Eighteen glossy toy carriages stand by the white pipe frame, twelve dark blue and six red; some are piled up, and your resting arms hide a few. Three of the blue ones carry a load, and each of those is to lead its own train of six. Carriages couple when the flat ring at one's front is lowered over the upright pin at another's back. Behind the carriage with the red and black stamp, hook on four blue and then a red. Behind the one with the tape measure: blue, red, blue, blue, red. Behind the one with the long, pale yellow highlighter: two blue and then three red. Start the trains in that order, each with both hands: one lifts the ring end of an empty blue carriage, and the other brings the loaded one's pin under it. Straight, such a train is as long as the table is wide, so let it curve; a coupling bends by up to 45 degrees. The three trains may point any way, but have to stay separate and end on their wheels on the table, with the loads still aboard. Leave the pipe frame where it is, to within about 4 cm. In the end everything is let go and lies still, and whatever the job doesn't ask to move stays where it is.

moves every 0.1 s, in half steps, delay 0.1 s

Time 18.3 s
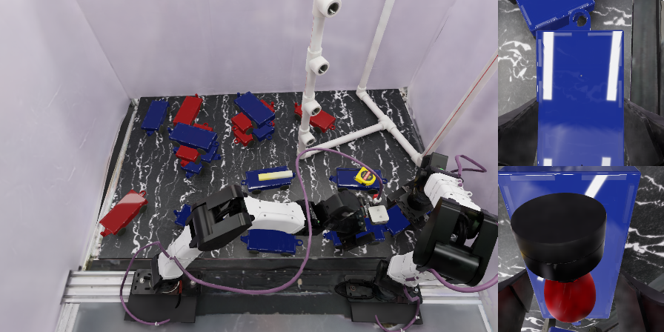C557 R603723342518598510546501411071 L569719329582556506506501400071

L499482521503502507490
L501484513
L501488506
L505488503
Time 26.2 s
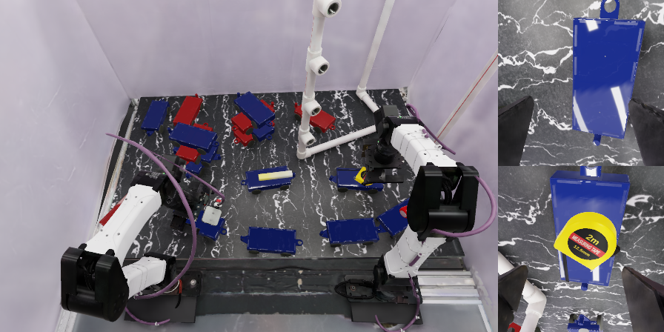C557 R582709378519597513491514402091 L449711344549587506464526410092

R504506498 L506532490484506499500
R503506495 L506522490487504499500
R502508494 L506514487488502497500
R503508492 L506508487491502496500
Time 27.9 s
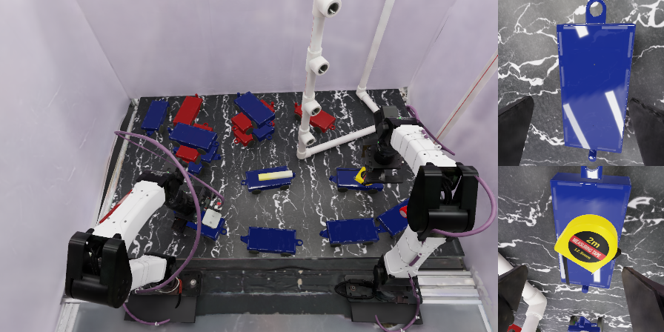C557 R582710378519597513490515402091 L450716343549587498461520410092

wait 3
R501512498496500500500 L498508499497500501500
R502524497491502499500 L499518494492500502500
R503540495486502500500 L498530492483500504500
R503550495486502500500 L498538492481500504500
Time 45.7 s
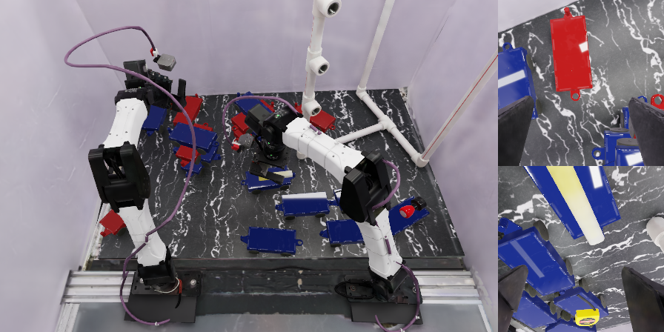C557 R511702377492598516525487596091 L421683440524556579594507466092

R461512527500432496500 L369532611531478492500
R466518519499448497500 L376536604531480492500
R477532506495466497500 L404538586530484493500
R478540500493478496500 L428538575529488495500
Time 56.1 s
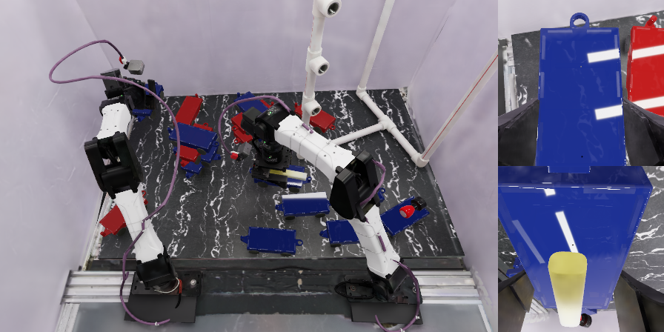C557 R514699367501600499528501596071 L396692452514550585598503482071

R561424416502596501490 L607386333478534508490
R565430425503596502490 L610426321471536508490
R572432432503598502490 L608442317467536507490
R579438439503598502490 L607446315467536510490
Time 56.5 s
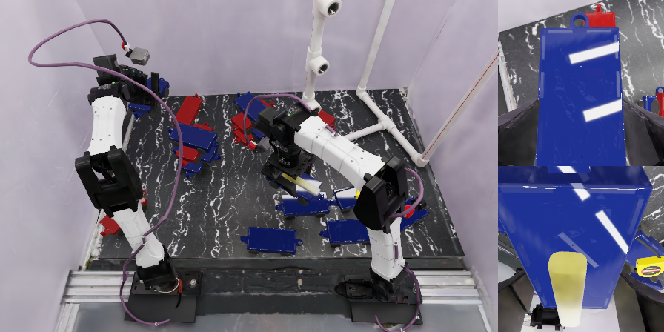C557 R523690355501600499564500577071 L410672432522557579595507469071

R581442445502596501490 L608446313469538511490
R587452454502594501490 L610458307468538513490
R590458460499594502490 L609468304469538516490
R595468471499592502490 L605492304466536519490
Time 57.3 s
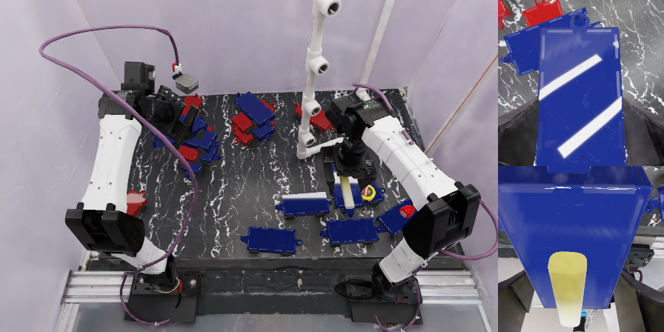C557 R553682348501600500600499499071 L445662383536578551576507435071

R553508551500584504490 L595586366483536522490
R538518577502584504490 L614582412496538509490
R529530599502586504490 L631572451508542495490
R517540630503588502490 L652554505521544475490
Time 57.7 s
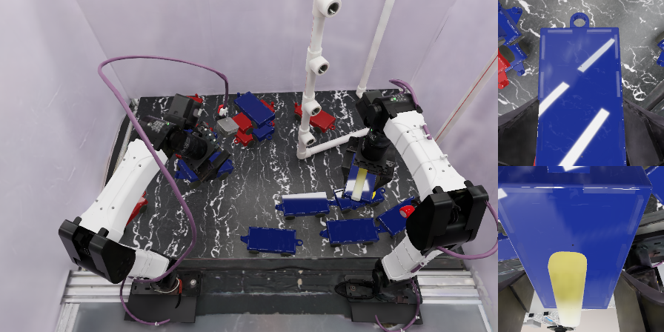C557 R564684353501600497591498459071 L463676362538587532556506417071

R508540650511588502490 L666540538528548461490
R503548654513584501490 L679528565528552445490
R500558648513582501490 L690522577528558435490
R500570629512572500490 L692524578525562428490
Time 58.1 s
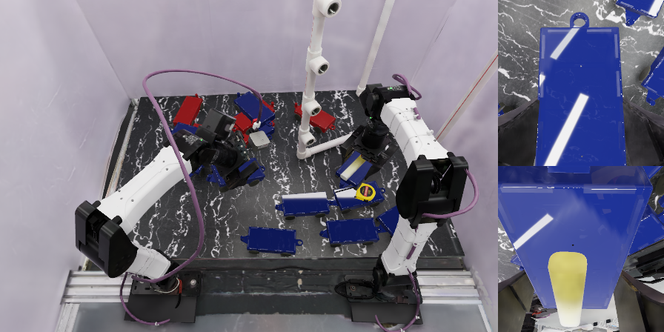C557 R567695371501600495569496428071 L485686365555579528538506408071

R499580616512564500490 L693524574524566425490
R499584594512550500490 L675540560520564428490
R501586579513540501490 L657552548520560432490
R501582558512530500490 L619558529518548443490
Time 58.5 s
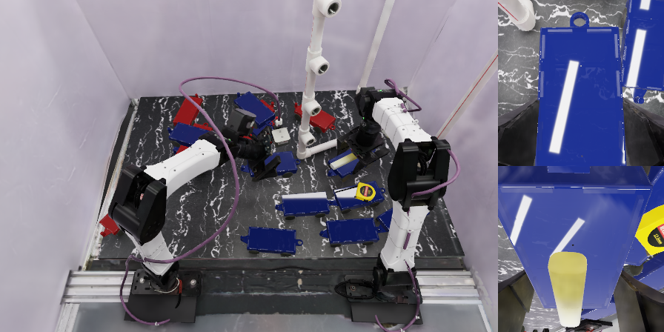C557 R568709384501600496547496412071 L510698378579559515516503401071

R501582539507522500490 L589560517517540451490
R499568531506516502490 L557548503517530463490
R499558528506510502490 L540538497514522471490
R498540525506508502490 L524532489509518482490
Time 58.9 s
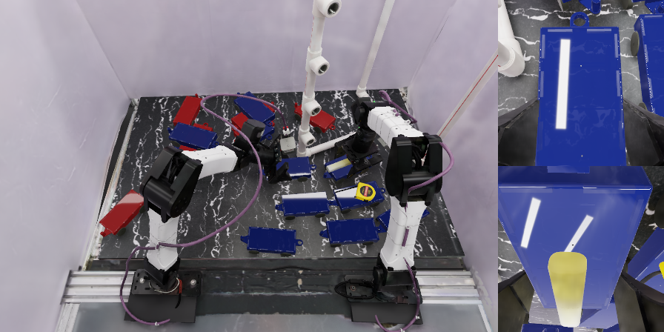C557 R568721387501600497540497408071 L521714383589545505504503400071

R500528522506506502490 L514530485503514488490
R500516519504506500490 L509524482500512493490
R500508514502506501490 L506520480499512494490
R494504510502506501490 L504508479499510494490
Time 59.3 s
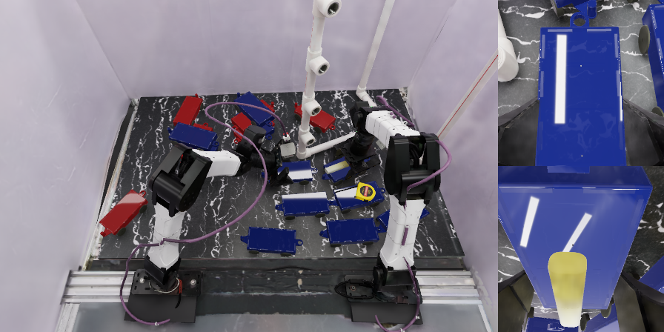C557 R568725389501600500540499408071 L523721383590543503502504400071

R487504506502506501490 L504500479500510493490
R476504501502506501490 L503494481500510493490
R472504496500506500490 L501494479500510493490
R464504493 L502496478499510494490
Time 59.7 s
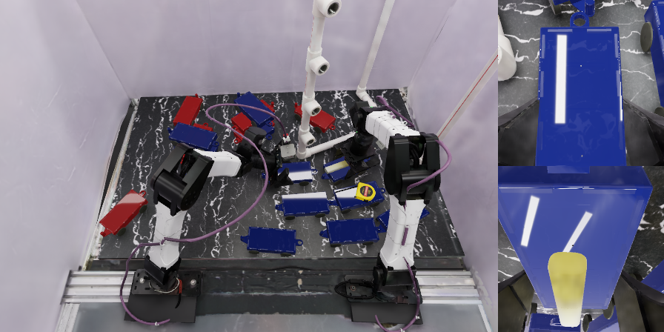C557 R567725389501600500538500408071 L523722384590543503502504400071

R460504491 L502496478499510494490
R466506494 L500496481500510496490
R473506497 L501494487500508496490
R481506500 L502492494
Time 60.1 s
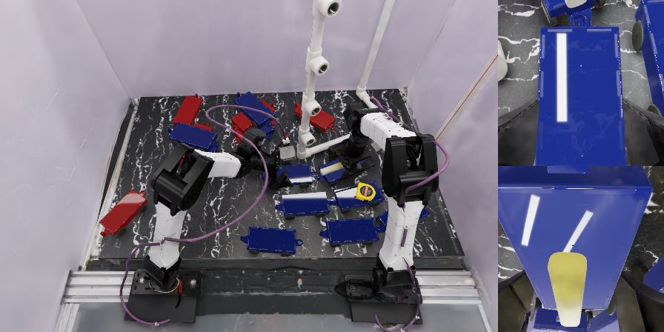C557 R563725387501600500538500408071 L523722381591541500498503400071

R486506503 L501492498
R487506501 L502494501
R487506501 L501494503
R487504501 L501496503
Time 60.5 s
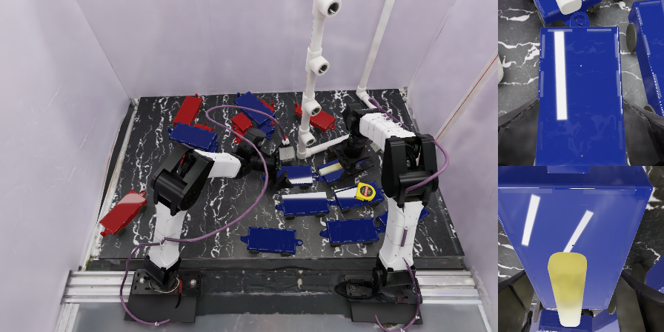C557 R563725387501600500538500407071 L524722381592540498496503400071

R489504502 L499496502
R489504502 L499496502
R489504502 L499496502
R489504502 L499496502
R491504503 L499496502
R492506502 L499496502
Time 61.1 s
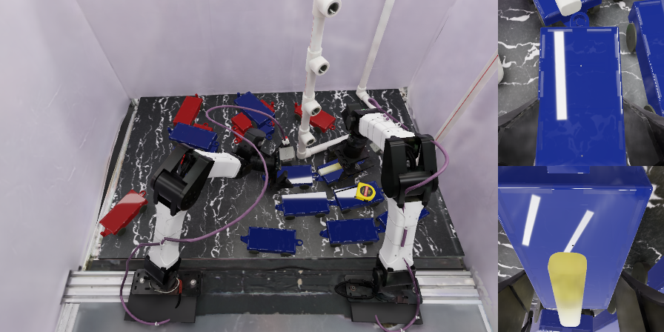C557 R562725387501600500537500407071 L524722381592540498496503400071

R492504502 L501496503
R492504502 L499496502
R492504502 L499496502
R492504502 L499496502
R492504502 L501496503
R492504502
R492504502
R492504502
R493504503
R493504503
R493504503
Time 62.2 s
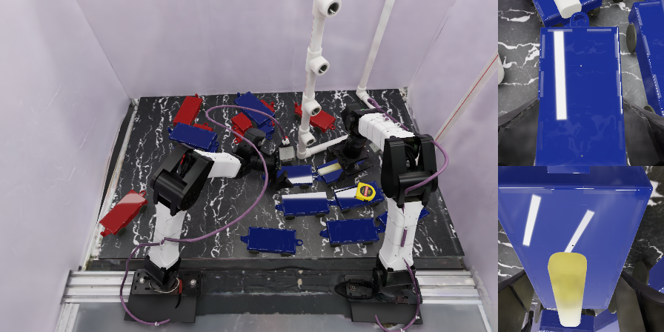C557 R562725387501600500537500407071 L524721381592540498496503400071

R496504502
R496504502
R496504502
R496504502
R496504502 L501494498500500507490
R498504503 L500486496501500513490
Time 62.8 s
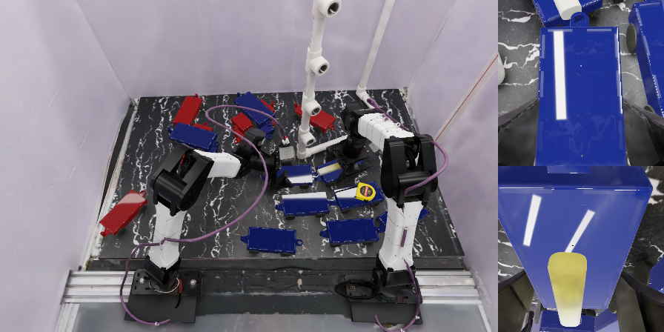C557 R562725387501600500537500407071 L524721381592540498496503400071

R498504503 L502480497502500511490
R498504503 L506472502506500506490
R499504502 L504480505
R499504502 L501490506
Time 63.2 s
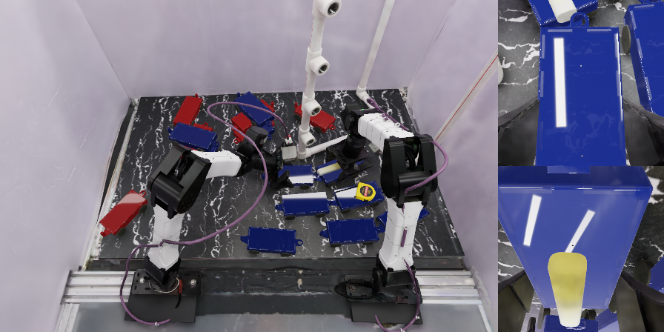C557 R561725387501600500537500407071 L524719379590544498496504400071

R499504502 L503498507
R499504502 L503496507
R499504502 L505496508
R499504502 L505494508
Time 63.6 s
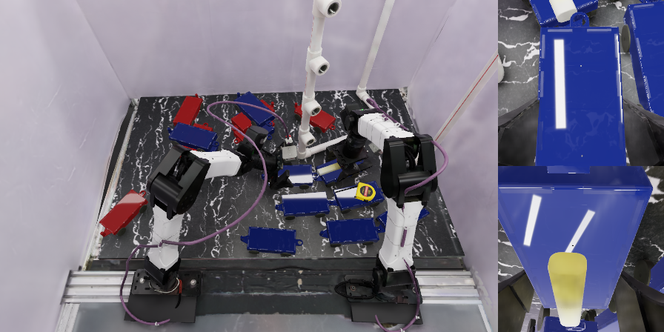C557 R561725387501600500536500407071 L523719379589545499497503400071

R501504503 L505494508
R501504503 L502498504
R501504503
R501504503 L500506500
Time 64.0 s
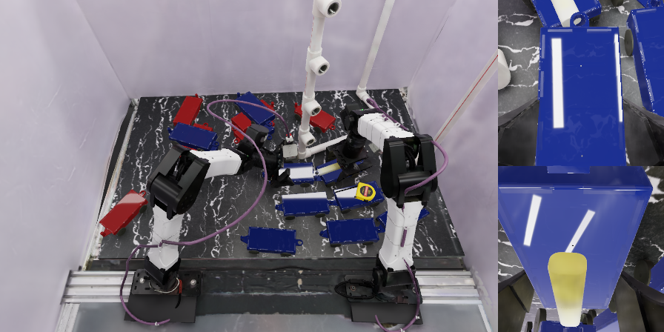C557 R561725387501600500536500407071 L524717380590544499496505400071

R501504503 L500506500
R501504503 L500506500
R501504503 L500504500
R501504503 L500504500
R499504502 L500504500
R499504502 L500504500
R501504503 L500504500
R499504502 L498504499
R499504502 L498504499
R499504502 L498504499
R499504502 L498504499
R501504503 L498504499
R499504502 L498504499
R499504502 L498504499
R499504502 L498504499
R499504502 L494502498
R499504502 L488500500
R499504502 L488498500
R501504503 L491498499
R499504502 L493496496
R499504502 L494496498
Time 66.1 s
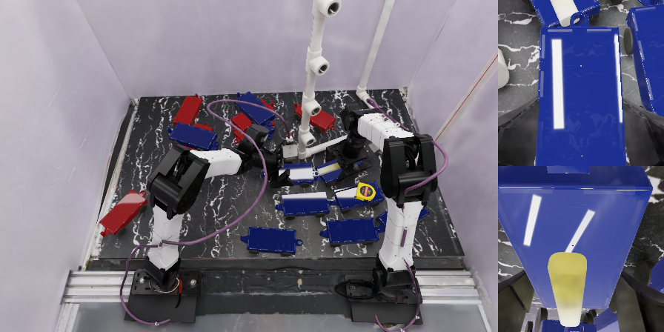C557 R561725387501600500536500407071 L524718380589545499496505400071

R499504502 L494494498
R501504503 L494494498
R501504503 L494494498
R499504502 L496494500
R501504503 L497494498
R501504503 L498494496
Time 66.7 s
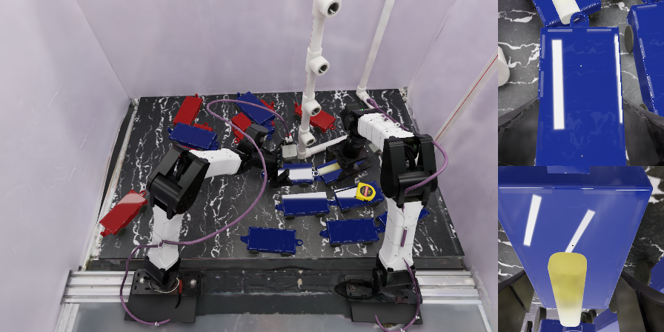C557 R561725387500600500536500407071 L523718380589545499496505400071

R499504502 L499494494
R499504502 L499494494
R499504502 L500494496
R499504502 L500496496
R499504502 L500498496
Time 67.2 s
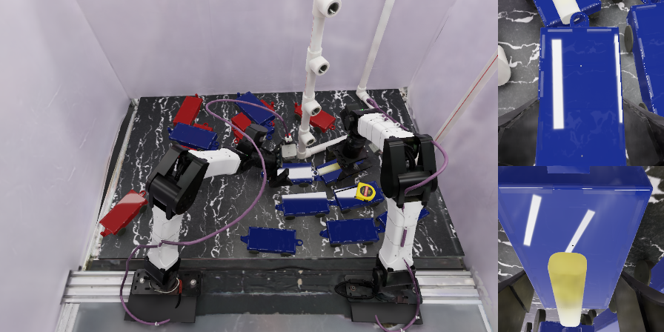C557 R561725387500600500536500407071 L523717380589545499496505400071

R499504502
R499504502
R499504502
R501504503
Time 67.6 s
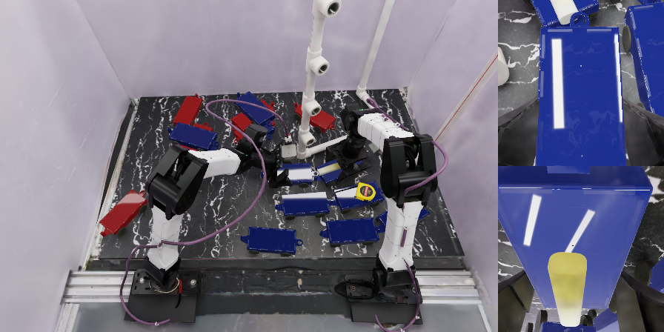C557 R561725387500600500536500407071 L523717380589545498496505400071

R499504502
R499504502 L501506503
R499504502 L499512502499500502490
R499504502 L499520502496500502490
R499504502 L499528502495500504490
R499504502 L497532501494500506490
R499504502 L497536501494500506490
R501504503 L497536501494500506490
R501504503 L499534502494500506490
R499504502 L499534502494498506490
R499504502 L499534502494498506490
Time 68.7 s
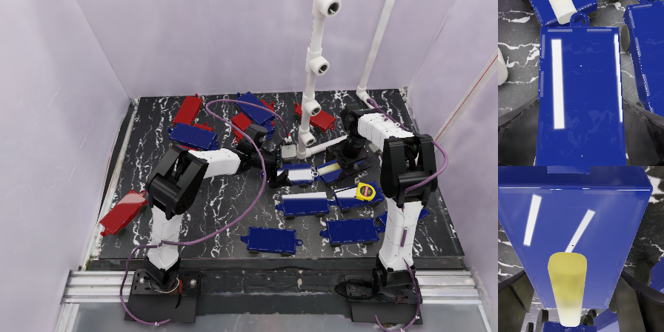C557 R561725387500600500536500407071 L523718380589545498495505400071

R501504503 L499532502495498504490
R499504502 L499532502495498504490
R499504502 L499530502495498504490
R501504503 L501522503
R499504502 L501508506
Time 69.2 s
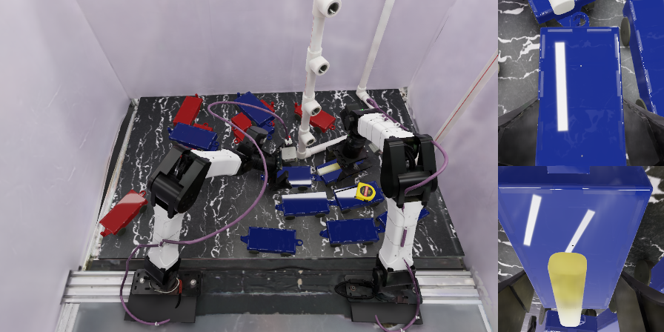C557 R561725387500600500536500407071 L522721379588546497495502400071

R499504502 L501500506
R499504502 L501500506
R501504503 L501500506
R499504502 L501500506
R499504502 L501500506
R499504502 L500500504
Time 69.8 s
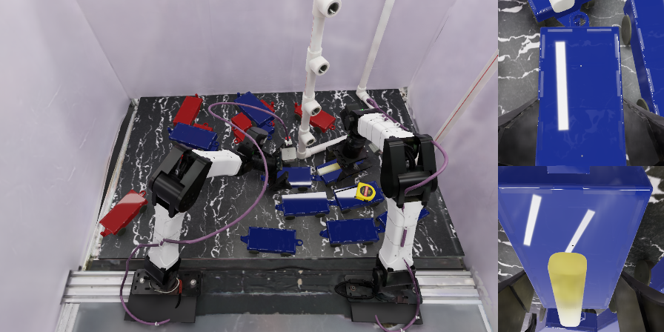C557 R561725387500600500536500407071 L522722379589546497495502400071

R499504502 L500500504
R501504503
R501504503
R499504502
R499504502
R499504502
R501504503
R499504502
R499504502
